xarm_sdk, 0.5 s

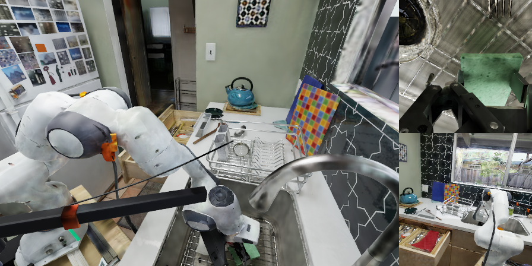R 385 -545 59, 23 -15 -96, 48 88 -3, 61. Camera -7 -683 796, 66 57 -49, 65 -76 0
arm.set_servo_cartesian([385.0, -545.4, 58.9, -178.3, 16.0, 152.1])
arm.set_gripper_position(589)

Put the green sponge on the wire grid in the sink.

arm.set_servo_cartesian([404.0, -547.6, 40.7, -179.9, 17.3, 151.9])
arm.set_gripper_position(200)
